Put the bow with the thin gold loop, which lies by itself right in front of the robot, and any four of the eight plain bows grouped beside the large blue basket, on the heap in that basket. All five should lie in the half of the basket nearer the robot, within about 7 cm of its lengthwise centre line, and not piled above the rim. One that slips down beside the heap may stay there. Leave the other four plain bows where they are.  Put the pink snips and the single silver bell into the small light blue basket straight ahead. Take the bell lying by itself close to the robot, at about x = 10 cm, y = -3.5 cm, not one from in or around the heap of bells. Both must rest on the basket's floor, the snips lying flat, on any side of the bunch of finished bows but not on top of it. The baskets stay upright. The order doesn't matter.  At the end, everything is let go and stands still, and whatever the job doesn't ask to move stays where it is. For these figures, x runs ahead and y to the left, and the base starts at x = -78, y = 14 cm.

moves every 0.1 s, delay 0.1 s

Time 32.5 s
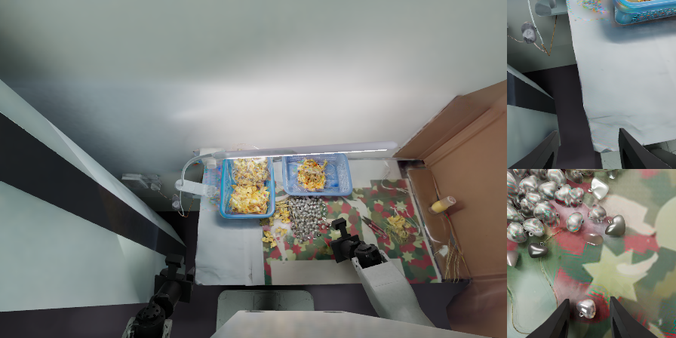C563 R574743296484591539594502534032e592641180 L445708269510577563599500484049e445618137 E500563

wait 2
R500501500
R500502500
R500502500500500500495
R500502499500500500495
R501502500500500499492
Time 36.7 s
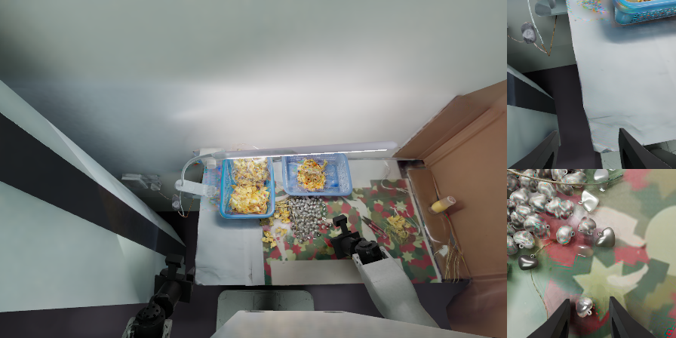C563 R575743299484590540594501534031e592642182 L445708269510577563599500484049e445618137 E500563

hold
R499500500500500500495
R499500500500500500495
R500499500500500500492
R502499500500500499492
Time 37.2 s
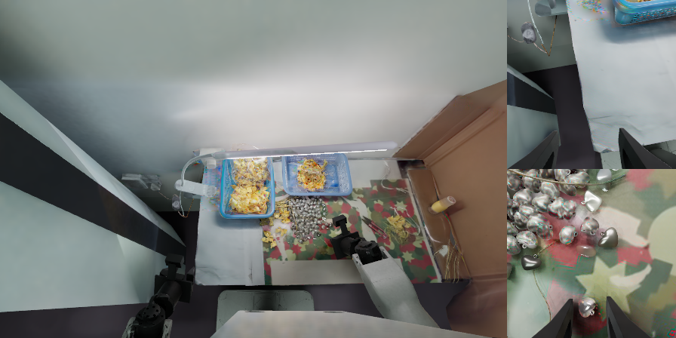C563 R574743299483590539594502535026e592642182 L445708269510577563599500484049e445618137 E500563

R502499500500500499492
R503499501500501499492
R503500501500501499493
R504500501500501499494
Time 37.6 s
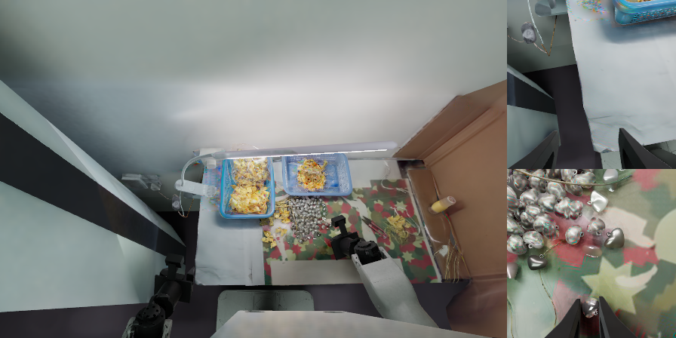C563 R573743299482590539594503535012e592642182 L445708269510577563599500484049e445618137 E500563

R505500501500501499495
R505499501500501499495
R504499501500501499495
R504494501500500498506
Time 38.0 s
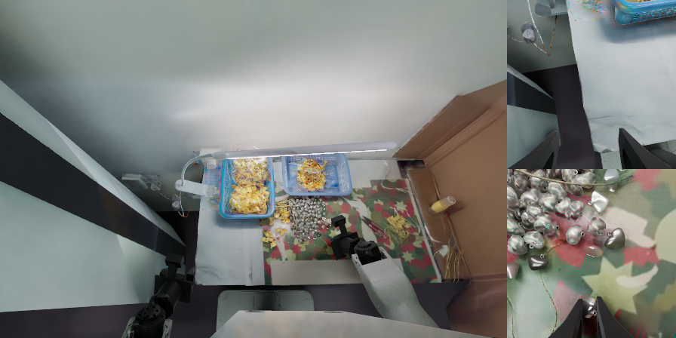C563 R573743298482590539594503535011e592642182 L445708269510577563599500484049e445618137 E500563

R504488501
R503472500502500500500
R498459500504500502500
R498458496505500502500
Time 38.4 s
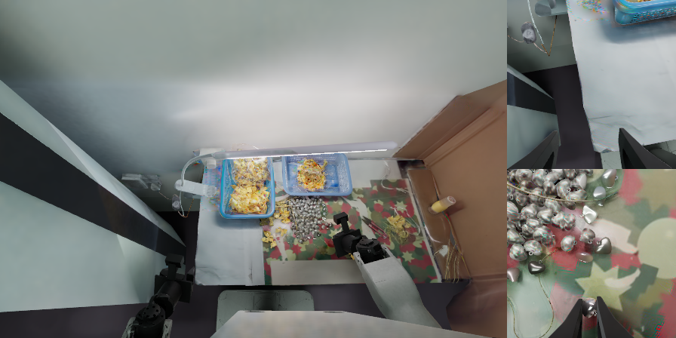C563 R575734301484589543594500534011e593641179 L445708269510577563599500484049e445618137 E500563

R497462494504499503500
R496474495503499503500
R498483496
R498492497
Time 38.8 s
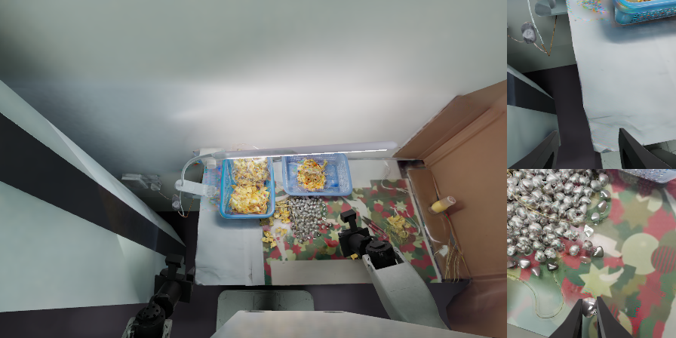C563 R575724300483586547594499534011e595638174 L445708269510577563599500484049e445618137 E500563

R496495497
R496497498
R497498497
R497499498
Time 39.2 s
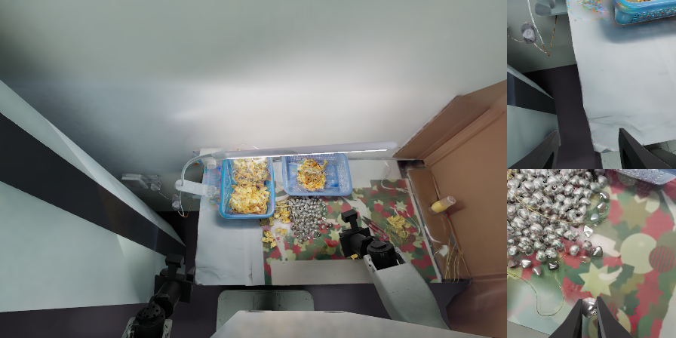C563 R575723300483586547594500534011e595638173 L445708269510577563599500484049e445618137 E500563

R499499499
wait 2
R500499515500501501500
R501498530500502501500
R501497541501503501500
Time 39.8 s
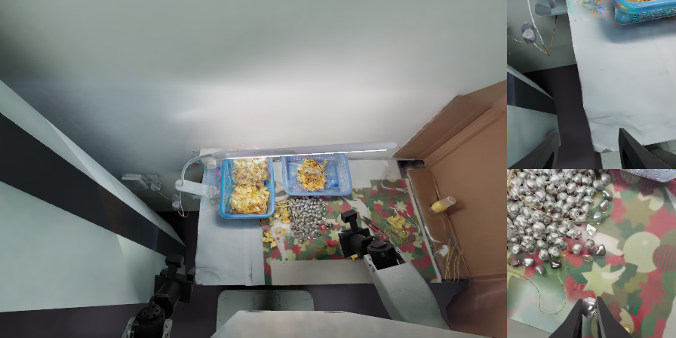C563 R575724300482587546594501534011e595638175 L445708269510577563599500484049e445618137 E500563

R501493547501503501500
R498495545501504502500
R500497541500503501500
R499497541500503501500
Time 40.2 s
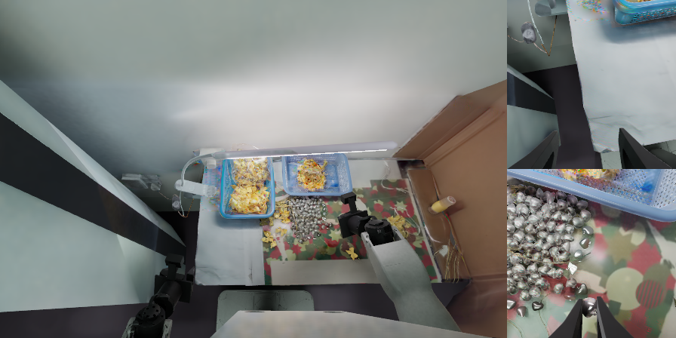C563 R576723318483587547595502530011e593643189 L445708269510577563599500484049e445618137 E500563

R500496542500503501500
R499496542500503502500
R498496543500503502500
R498496543500503501500
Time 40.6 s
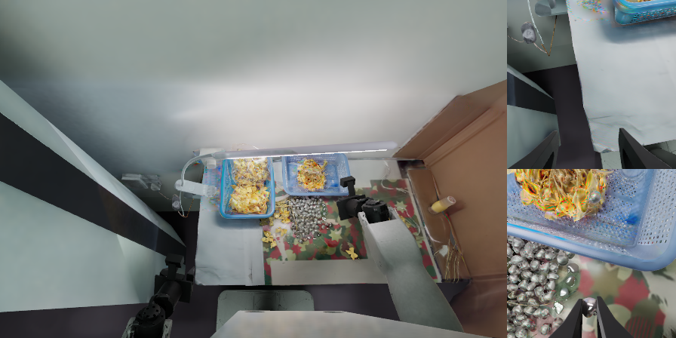C563 R577723332484587546597504526011e590646202 L445708269510577563599500484049e445618137 E500563

R498496541501503501500
R497495542501503502500
R498496541500503502500
R498496539
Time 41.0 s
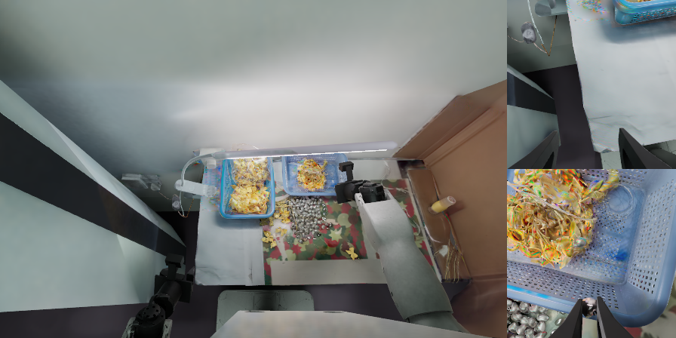C563 R577723344484587546597505523011e587646214 L445708269510577563599500484049e445618137 E500563

R498495529
R498496523501502501500
R498498519
R496500518
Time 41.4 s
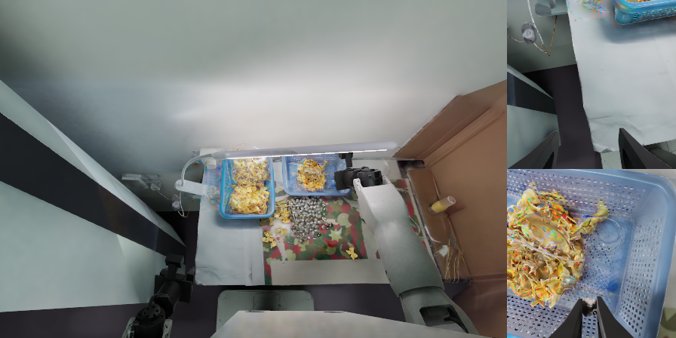C563 R578722354485587547598506520011e586646224 L445708269510577563599500484049e445618137 E500563

R497497518500501501500
R498494518
R497495515
R497497511
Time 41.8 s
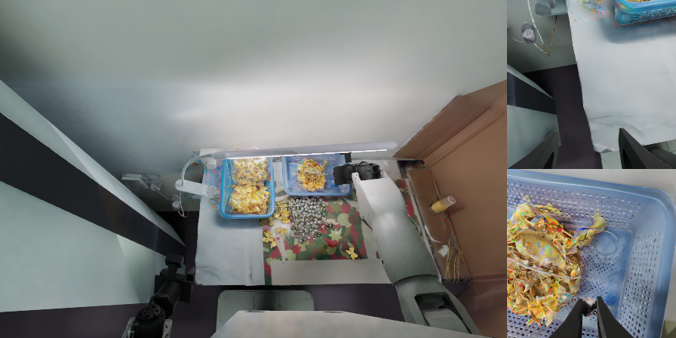C563 R578722359485587546598507519011e584645230 L445708269510577563599500484049e445618137 E500563

R498498510500501500500
R497497511
R496497511e502496509
R497496508e504497506
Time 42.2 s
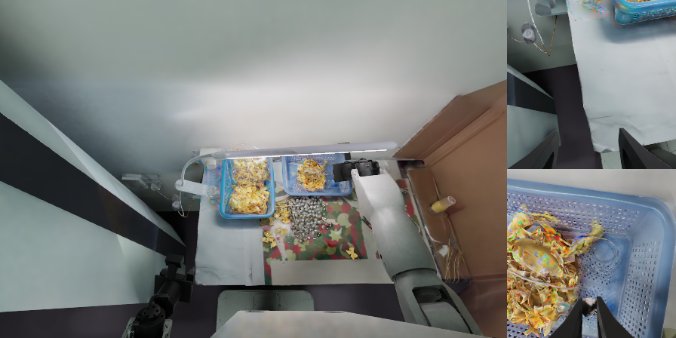C563 R577723362485588546598508518011e584645233 L445708269510577563599500484049e445618137 E500563

R499497504
R504497503
R504497503
R502498503
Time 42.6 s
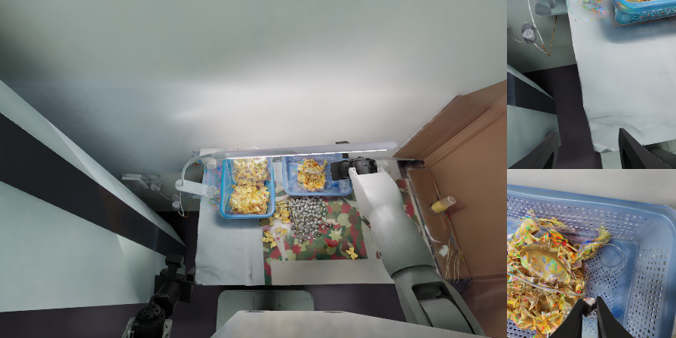C563 R576722363484588546598508519011e584644234 L445708269510577563599500484049e445618137 E500563

R501498502
R501498502
R500498501
R500498501
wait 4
R499511508497500504500
R498522514494500507500
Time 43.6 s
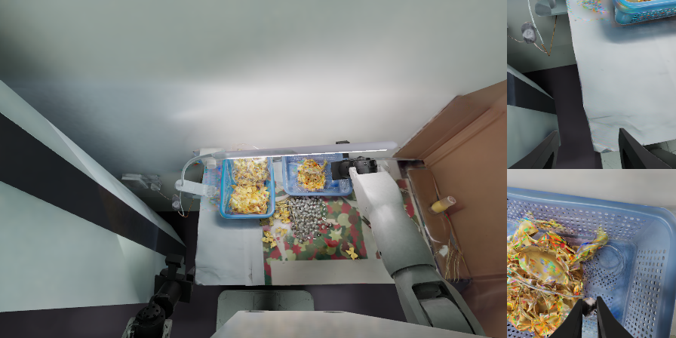C563 R576724364483588545598509518011e584643237 L445708269510577563599500484049e445618137 E500563

R498523517494500507500
R497517514496499505500
R496515508496499504500
R495516501496499504500
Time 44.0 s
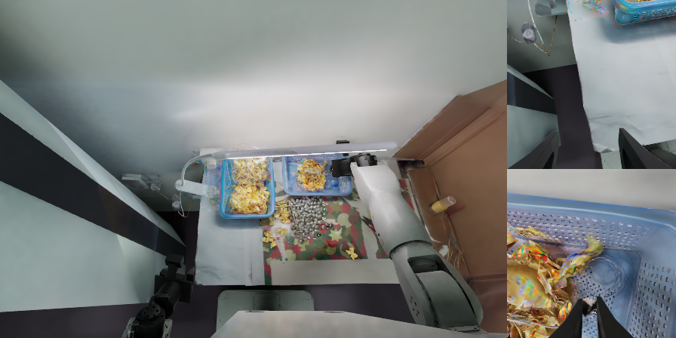C563 R578732369478589540597516518011e584640247 L445708269510577563599500484049e445618137 E500563

R496514500497500503500
R495510499498500502500
R494508499
R494505500
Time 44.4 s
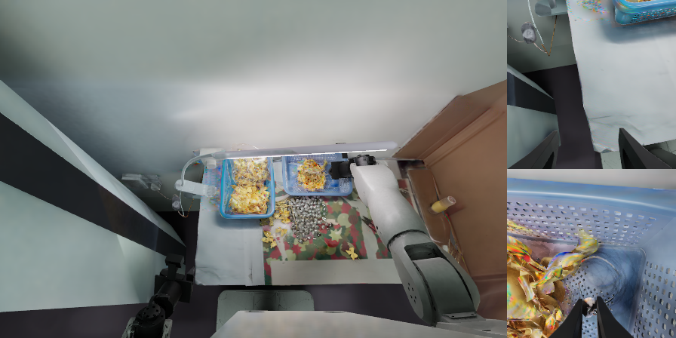C563 R578737368476590536597519517011e583638253 L445708269510577563599500484049e445618137 E500563

R494505501
R495506499
R495506499
R495506499
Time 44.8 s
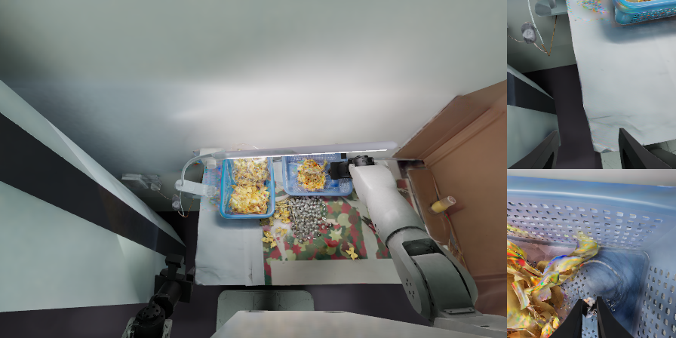C563 R578740369475590536597520517011e582637255 L445708269510577563599500484049e445618137 E500563

R495503500499499501514
R495500500499499501509
R495498500500499501505
R495499499
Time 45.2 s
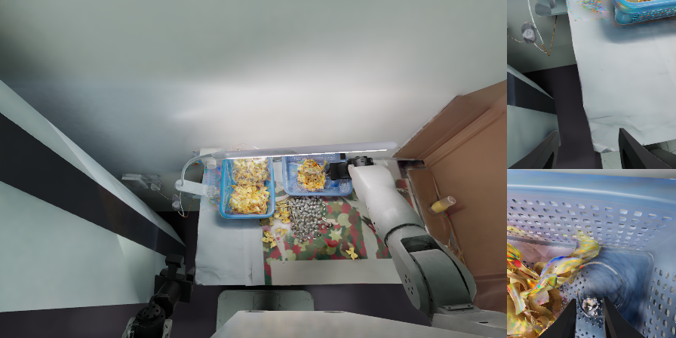C563 R578741369475590536596521517020e582637256 L445708269510577563599500484049e445618137 E500563

R496500498
R497500498
R497500499
R498500499
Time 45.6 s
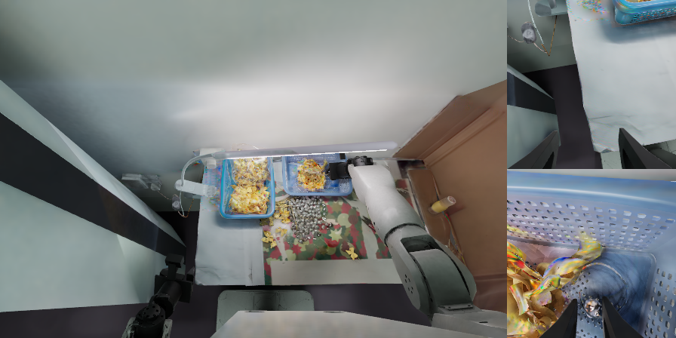C563 R577741369474590536596521517020e582637256 L445708269510577563599500484049e445618137 E500563

R498499500
hold
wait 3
R504476497503501497500
R507454495506501494500
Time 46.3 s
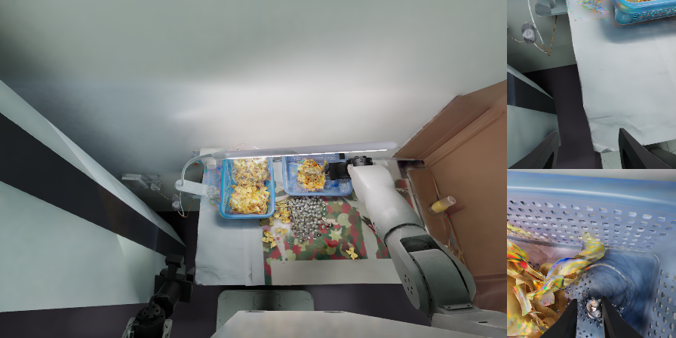C563 R576739369474589537596520518020e583638252 L445708269510577563599500484049e445618137 E500563

R513443482510498491500e522520432
R520446468511496489500e528516425
R529464457507494490521e536509433
R532479452503492491521e541502442
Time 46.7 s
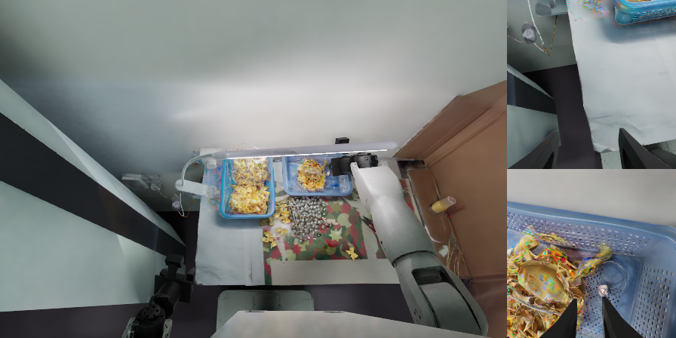C563 R577721365480586547597510523027e589642236 L445708269510577563599500484049e445618137 E500563

R533490453500491493513e543496454
R526499470498495496500
R524501476498496497500
R521498475498493497500
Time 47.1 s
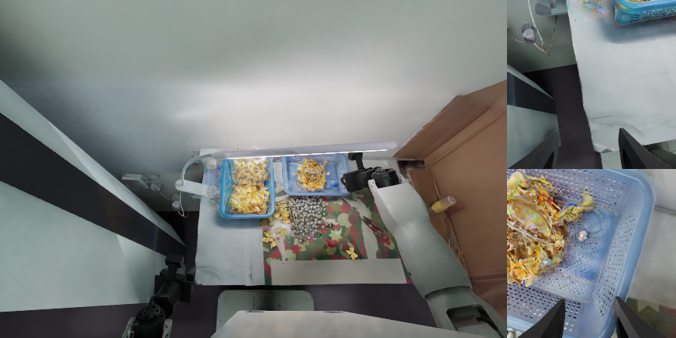C563 R587720352481588544595505531040e600642223 L445708269510577563599500484049e445618137 E500563

R522498468498491497500
R524502475498495496500
R526502475498496496500
R523499473498494497500
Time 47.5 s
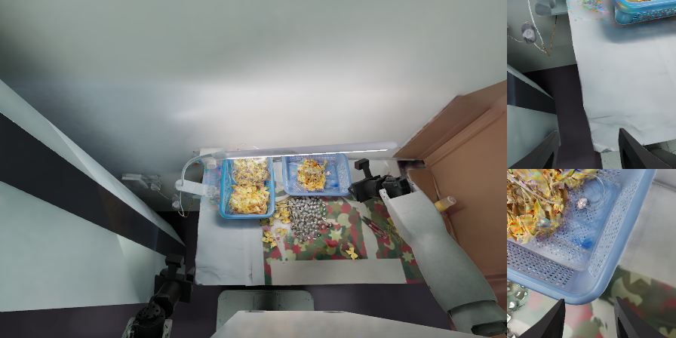C563 R594721341480589540592503539040e611639215 L445708269510577563599500484049e445618137 E500563

R523497470498491497500
R523501476498495497500
R525502476497495496500
R521501473497493497500
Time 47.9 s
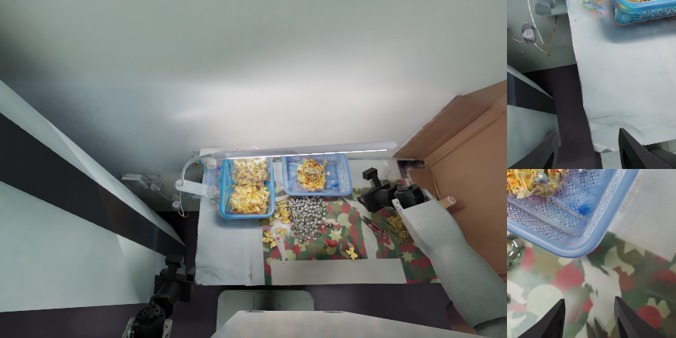C563 R600721333479591536588502547040e618635210 L445708269510577563599500484049e445618137 E500563

R521501468497491497500
R522502476498495496500
R523506477497496496500
R521509474496494496500
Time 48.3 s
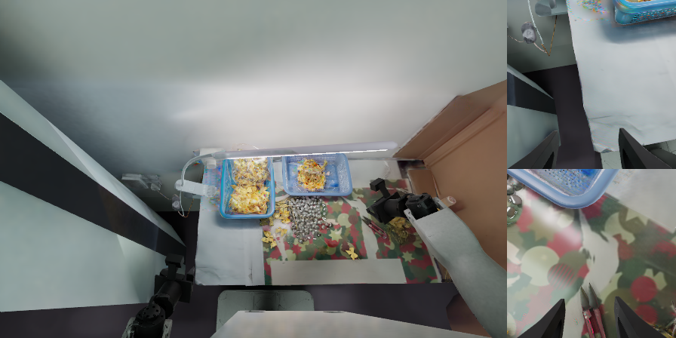C563 R607722322479593531584501555040e627630205 L445708269510577563599500484049e445618137 E500563

R521510471496492496500e523482493
R521507477497495496500
R520506483497497496500
R515506487497497497500
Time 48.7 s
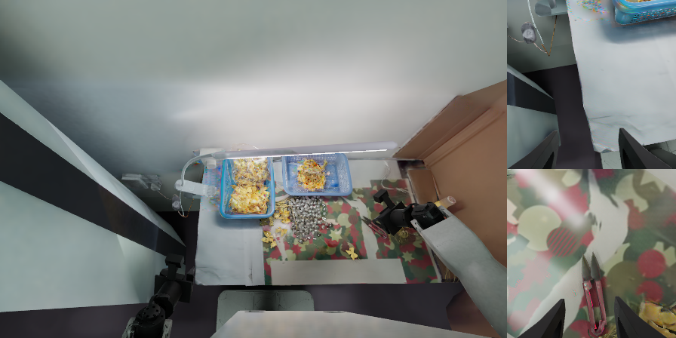C563 R613726313480595525579500561040e632626203 L445708269510577563599500484049e445618137 E500563

R511507487497496498500
R510506489497497498500
R512503492498498497500
R512502495499498497500
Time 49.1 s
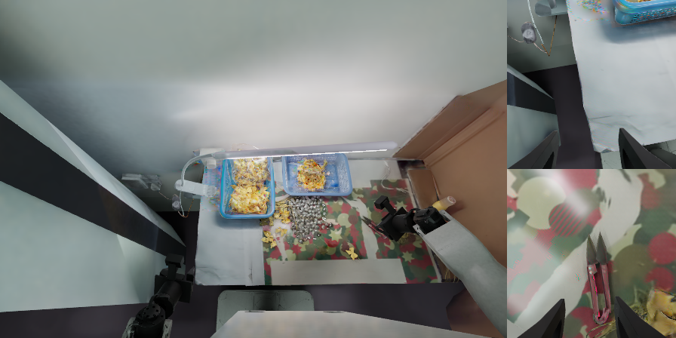C563 R614729309481596521577501564040e634625203 L445708269510577563599500484049e445618137 E500563

R509502494
R507503494499499499500
R507502494499499498500
R508503493498498498500
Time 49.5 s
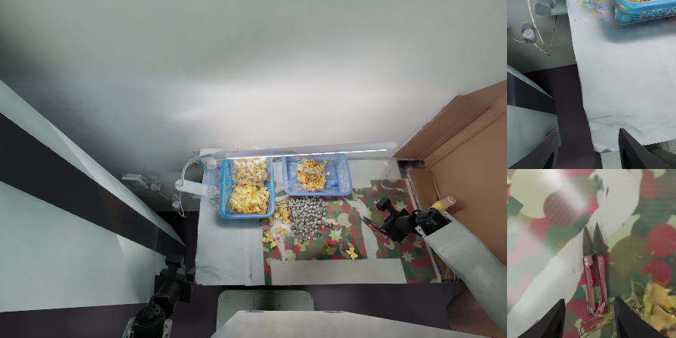C563 R616730308481596520575501566040e635624203 L445708269510577563599500484049e445618137 E500563

R507501495
R506500498
R505498501
R504498501
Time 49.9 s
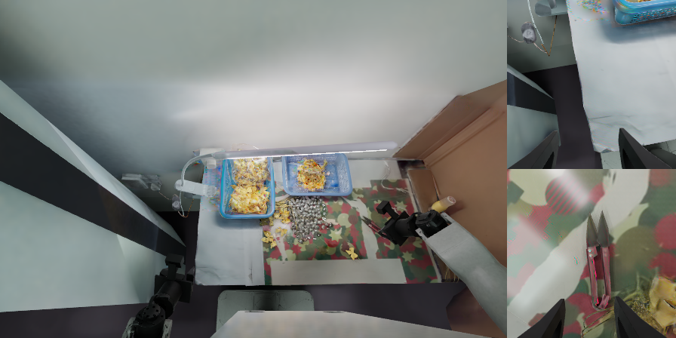C563 R617731306482597518574502567040e635623203 L445708269510577563599500484049e445618137 E500563

R504498501
R504498501
R504498501
R502498501
R501498501
R500498501
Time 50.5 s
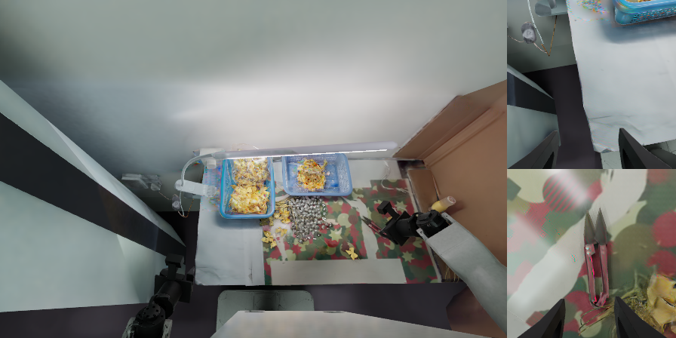C563 R618731306483597518574501567040e635624204 L445708269510577563599500484049e445618137 E500563

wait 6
R495509509500499500500
R490520518500497500500
R489518521
R488516514
R493517505
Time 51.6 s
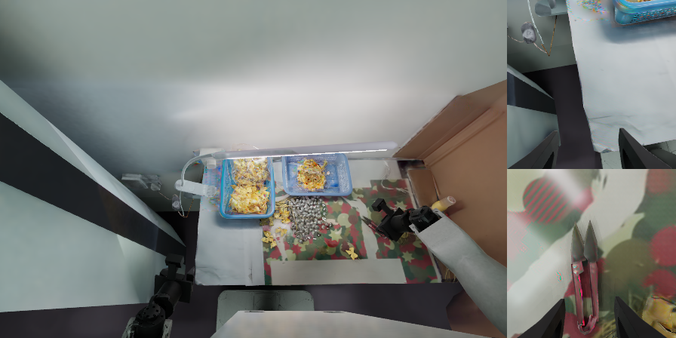C563 R615737312482597518572500569040e632627210 L445708269510577563599500484049e445618137 E500563

R499518498
R499513496
R495507499
R496503502
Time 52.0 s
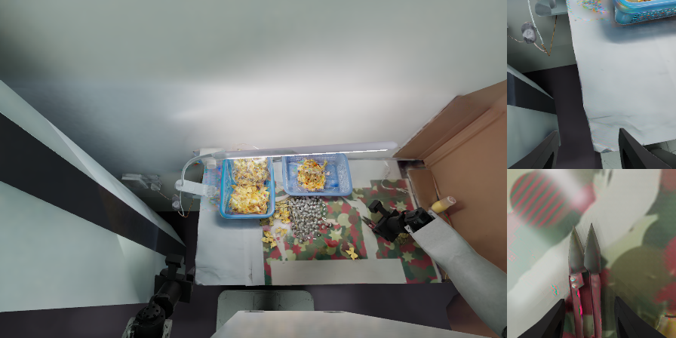C563 R616743310483597517573501569040e629629212 L445708269510577563599500484049e445618137 E500563

R497501503501499500495
R497501500500499500495
R497500499500500500490
R498500499500500500490
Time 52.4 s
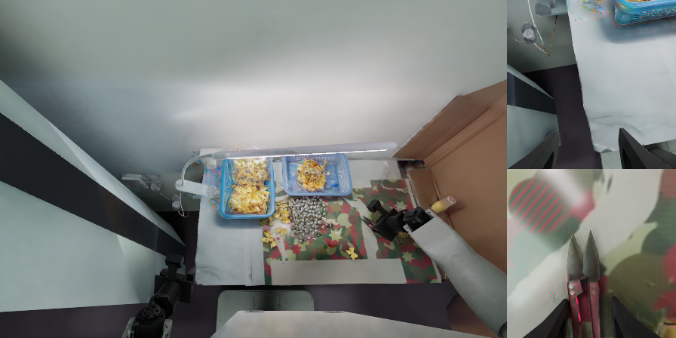C563 R616743311483597517572500569033e628629212 L445708269510577563599500484049e445618137 E500563

R498500499500500501490
R498500499500500500490
R498500499500500500490
R499499499500500500490
